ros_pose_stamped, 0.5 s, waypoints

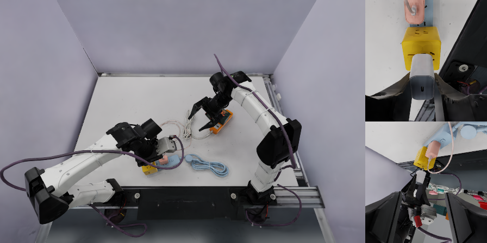R 267 -51 216, -14 52 -84, -69 -66 -30, 58. L 128 160 139, 5 -22 -97, -95 -30 2, 28. Camera -112 12 853, 52 0 -86, -1 -100 0
right_pose: {position: {x: 0.2671, y: -0.0505, z: 0.2156}, orientation: {x: -0.895, y: 0.345, z: 0.164, w: 0.229}}
right_gripper: {position: 0.0583}
left_pose: {position: {x: 0.1285, y: 0.1605, z: 0.1387}, orientation: {x: 0.801, y: -0.587, z: 0.088, w: 0.075}}
left_gripper: {position: 0.0279}

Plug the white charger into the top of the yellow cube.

right_pose: {position: {x: 0.2672, y: -0.0505, z: 0.2156}, orientation: {x: -0.893, y: 0.346, z: 0.170, w: 0.232}}
right_gripper: {position: 0.0589}
left_pose: {position: {x: 0.1285, y: 0.1605, z: 0.1287}, orientation: {x: 0.802, y: -0.587, z: 0.085, w: 0.072}}
left_gripper: {position: 0.0000}
